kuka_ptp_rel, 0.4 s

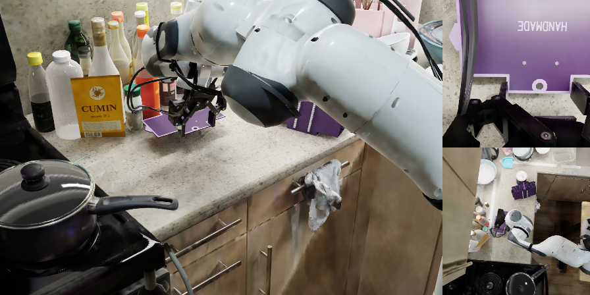R joints 31 59 -49 -84 54 131 155, 752 -73 42, 18 -2 -98, -10 -100 1, 79. Camera -243 638 764, 66 -52 -54, -62 -78 0

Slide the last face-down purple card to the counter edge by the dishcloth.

PTP_REL {A1 0.21, A2 0.38, A3 -0.32, A4 0.09, A5 0.42, A6 -0.19, A7 -0.09}
GRIP(66.2)
